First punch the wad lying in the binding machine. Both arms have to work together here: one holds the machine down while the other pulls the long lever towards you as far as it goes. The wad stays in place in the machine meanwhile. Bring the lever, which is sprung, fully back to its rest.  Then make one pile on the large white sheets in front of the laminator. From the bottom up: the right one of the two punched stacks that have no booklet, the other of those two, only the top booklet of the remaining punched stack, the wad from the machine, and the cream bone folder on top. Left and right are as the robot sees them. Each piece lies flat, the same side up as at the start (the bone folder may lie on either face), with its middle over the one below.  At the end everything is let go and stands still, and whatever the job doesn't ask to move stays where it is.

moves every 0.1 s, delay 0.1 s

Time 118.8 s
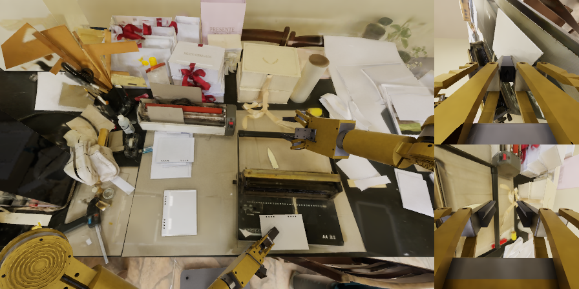C562 R559628334484576563504436577043e638573262 L551667258569552550459586469000e434585243

L496496496e493506501
L498493498
L496492495502500496514
L493493492505500493509
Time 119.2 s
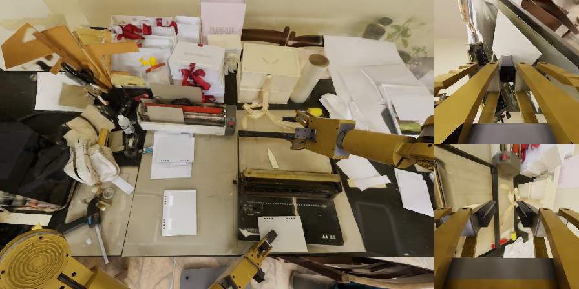C562 R559628334484576563504436577043e638573262 L549665256570551550459586470000e432587243

L490500488505500493508
L491501489504500493500
L491501489504500493520
L490499489505500493521
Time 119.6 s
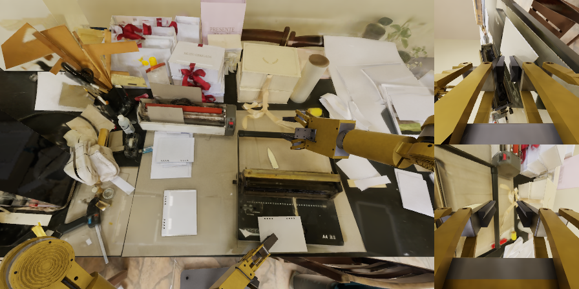C562 R559628334484576563504436577043e638573262 L546662252575538554469592477012e429595241

L490499488505500493515
L491500490504500493500e491524488
L492501490504500494507e492523488
L491501491504499494506
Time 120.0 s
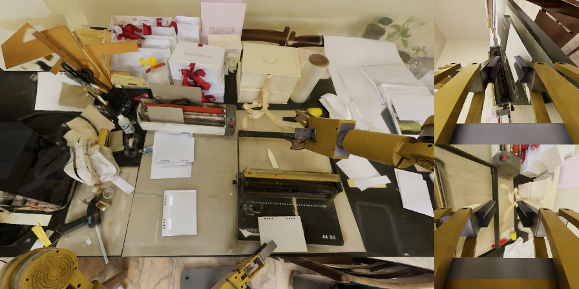C562 R559628334484576563504436577043e638573262 L543660248579526556480597484030e426604237

L493500491504500494500
L494500491503500495500
L494500493503500496500
L496500494502500497500
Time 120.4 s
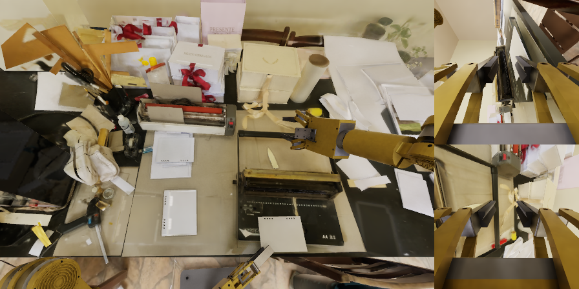C562 R559628334484576563504436577043e638573262 L541659245580516558488599490034e425610233

L496500495502500498500
L496500495502500497500
L496500495501500497500
L496500495501500498500
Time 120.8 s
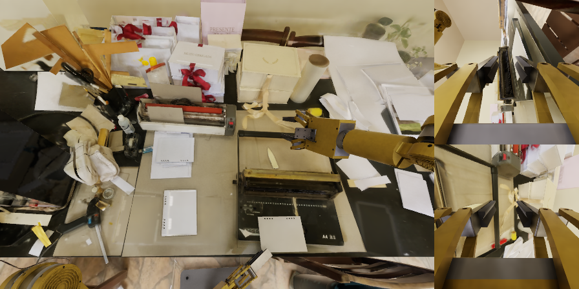C562 R559628334484576563504436577043e638573262 L539658243581510558492599493034e425613231

L497499496501500498500
L497500496
L497500496501500499500
L498500497502500498500
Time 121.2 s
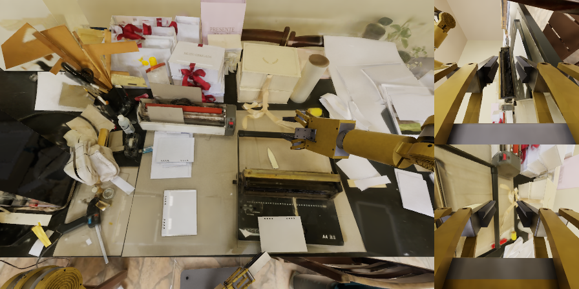C562 R559628334484576563504436577043e638573262 L538658241581507559495600495034e424615229

L498500497
L498500497
L498500498500500499500
L498500498501500498500
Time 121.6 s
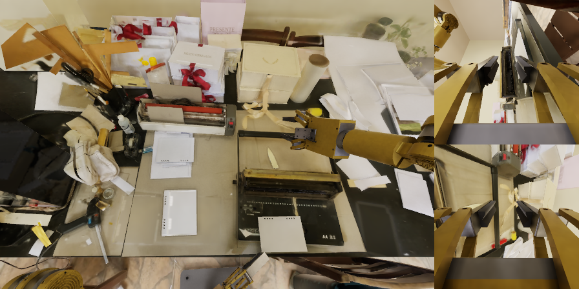C562 R559628334484576563504436577043e638573262 L537658241581505559496600497034e424616228

L499500497
L499500497
L499497499
L499495500
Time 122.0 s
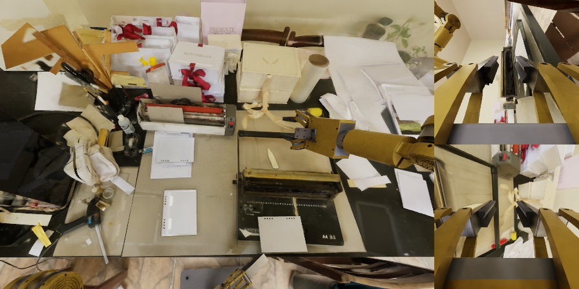C562 R559628334484576563504436577043e638573262 L537657240581503559498600497034e424617227

L500496500
hold
hold
hold
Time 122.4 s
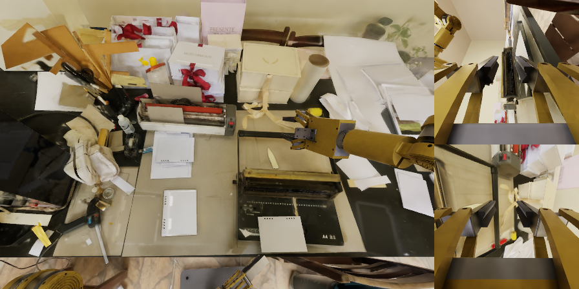C562 R559628334484576563504436577043e638573262 L537657240581504559497600497034e424617228

L500506500
L500512501
L500511500
L500511499
L500513500500500499500
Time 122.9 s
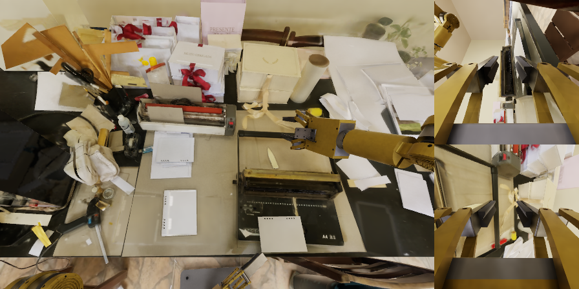C562 R559628334484576563504436577043e638573262 L536660241580503559498600498034e424618227

L500511500
L500511500
L500513500
L500511500
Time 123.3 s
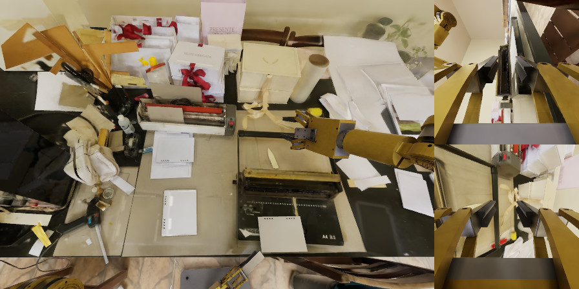C562 R559628334484576563504436577043e638573262 L536665242580503560498600498034e424620224

L504509501
L507508503
L509505505
L510503506
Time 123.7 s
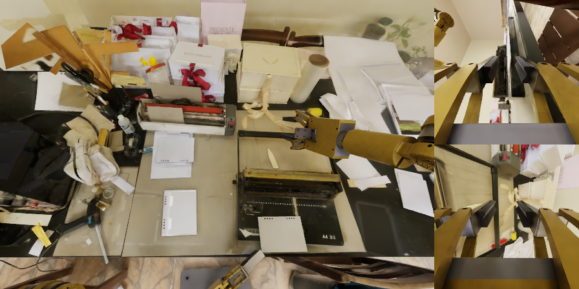C562 R559628334484576563504436577043e638573262 L538668243580503559498600498034e425621222

L511501506
L511500506
L512499507501500500496
L511499507
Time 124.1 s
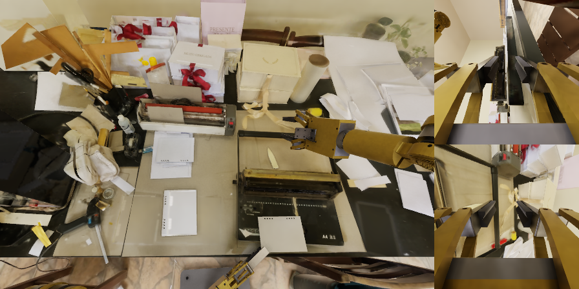C562 R559628334484576563504436577043e638573262 L542670245581503559498600498034e428621221

L507499503500500500467e499502498
L502499500500500500470e497502499
L499500501500500499482
hold
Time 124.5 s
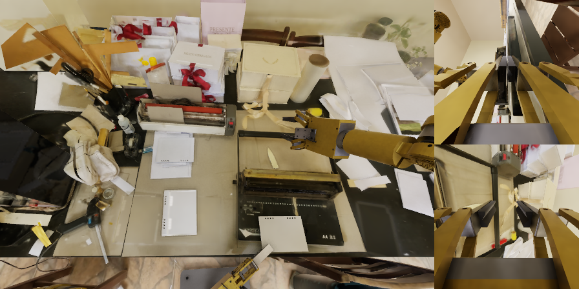C562 R559628334484576563504436577043e638573262 L545668246581502559499600498002e429620221

hold
hold
L500495500
L500490500
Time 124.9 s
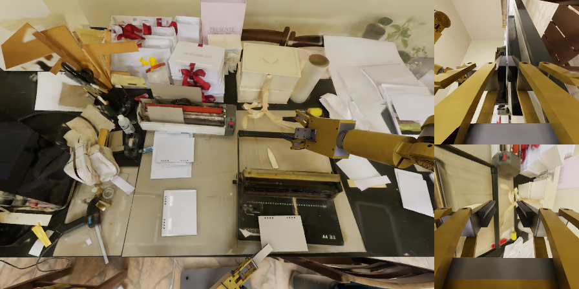C562 R559628334484576563504436577043e638573262 L545669246581502559499600498003e429620221

L500481500497500505498
L500474501494500509498
L500465503493500508498
L500462503493500508498
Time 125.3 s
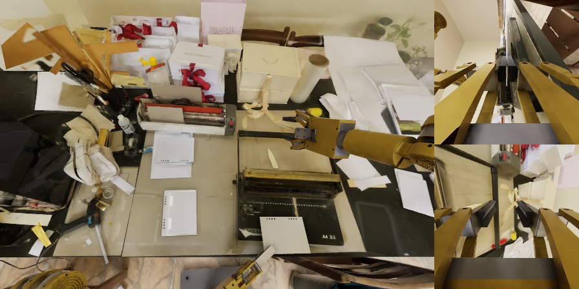C562 R559628334484576563504436577043e638573262 L545661245580512558490599493003e427614229

L500461502496500504498
L501460502
L500478501
L500492501
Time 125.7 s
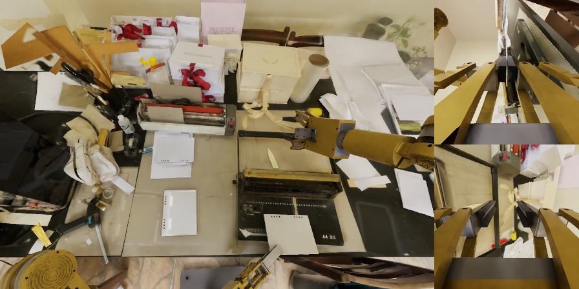C562 R559628334484576563504436577043e638573262 L545646245580519557485598488003e425605237

hold
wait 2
L501499502499500499498e498501500
L501495507497499497498e491505500
L500490513495498493498e482511499
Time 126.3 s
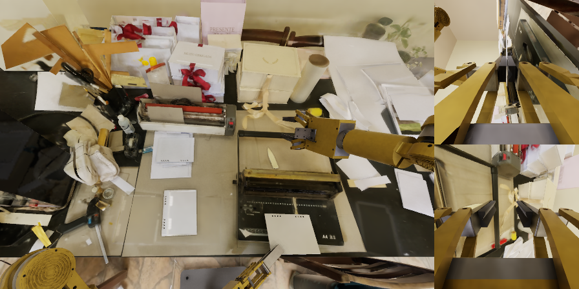C562 R559628334484576563504436577043e638573262 L545645246580519557486598487003e424605238

L496486523493496490498e472517497
L490485534492495489498e463521495
L481486546493493488498e455524492
L469489557495491489498e449525488
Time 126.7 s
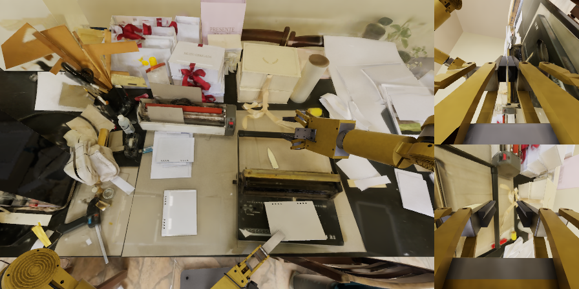C562 R559628334484576563504436577043e638573262 L543637256580511559502598478003e412611236

L456496564496491491498e443524483
L442504570498490494498e437521479
L429514573501489499498e436518474
L419524569502489503498e436513471
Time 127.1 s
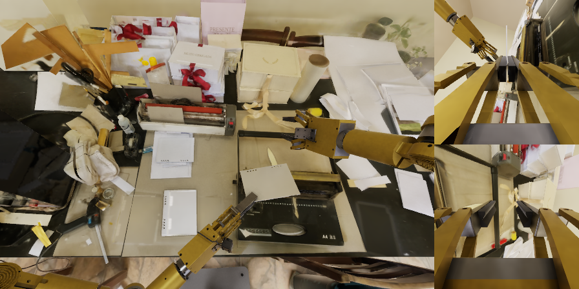C562 R559628334484576563504436577043e638573262 L525634281573503568517596477003e389620228

L409533564503489507498e438507469
L404539556503490510498e441502468
L403542548502491513498e445497468
L406542540501492514498e452493470
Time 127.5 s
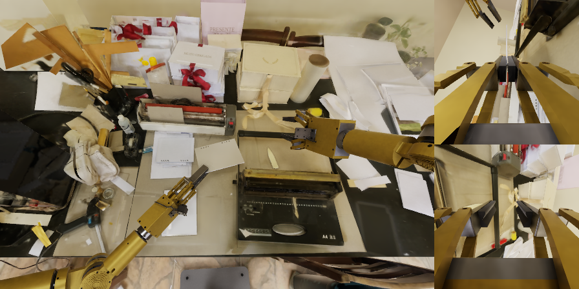C562 R559628334484576563504436577043e638573262 L489645305563507577510598483003e366622215

L413538530500493513498e459491473
L425532522500494513498e467490478
L443525515500496510498e476491484
L465514508500498506498e486494490
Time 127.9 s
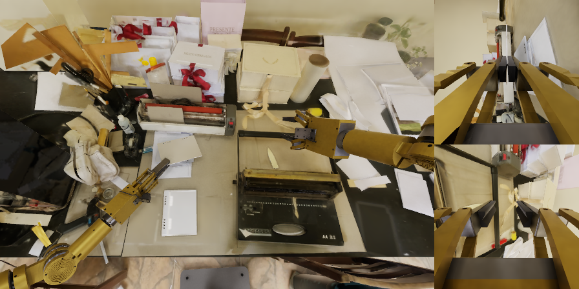C562 R559628334484576563504436577043e638573262 L457659315554517583494598483003e351619205

L485506503e494498496
L496502500
hold
hold
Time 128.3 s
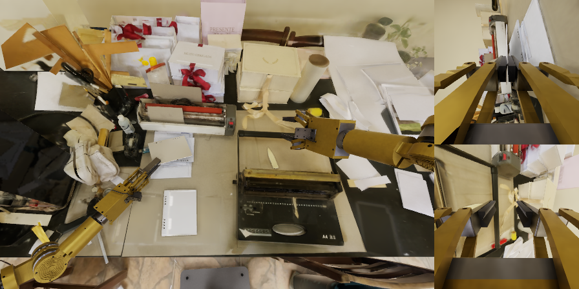C562 R559628334484576563504436577043e638573262 L449662317552520583490598483003e348618203

hold
L503504504
L506508507499500499498
L507506510
L508503511
L505501507501500500514
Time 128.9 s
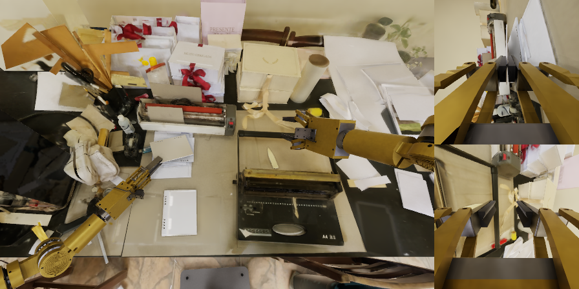C562 R559628334484576563504436577043e638573262 L451664320551520583491598482003e350619205

L503499502500500500514
L501500501500500500512
hold
hold
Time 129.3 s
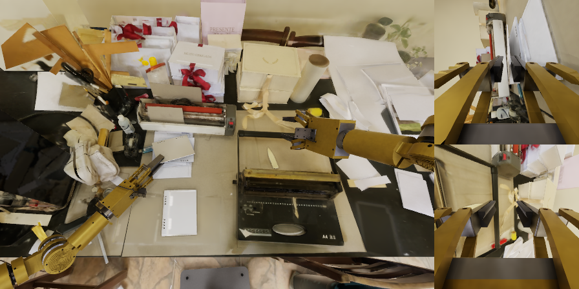C562 R559628334484576563504436577043e638573262 L452665321552520583490598482015e351619206

hold
hold
L501501501494500504506
L501502502488500508506
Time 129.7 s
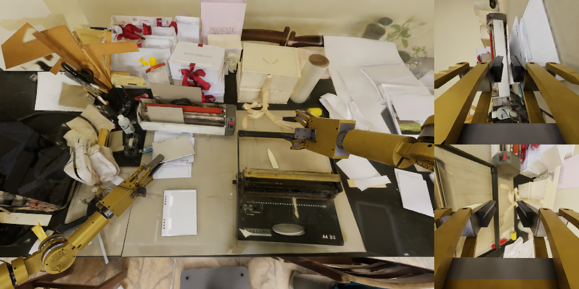C562 R559628334484576563504436577043e638573262 L451666321551522583488597481015e351619207

L504496502487500505508
L504500500490500504505
L501499503490500506500
L501500503488501509505
